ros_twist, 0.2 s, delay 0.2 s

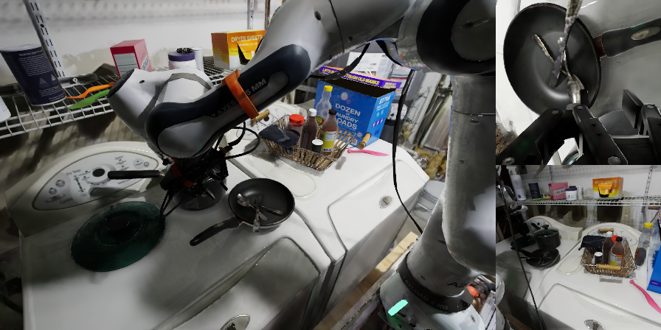R 444 290 125, -10 -46 -88, 20 86 -47, 40. Camera 13 526 557, 64 -50 -58, -60 -80 3

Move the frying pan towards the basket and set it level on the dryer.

finished: true
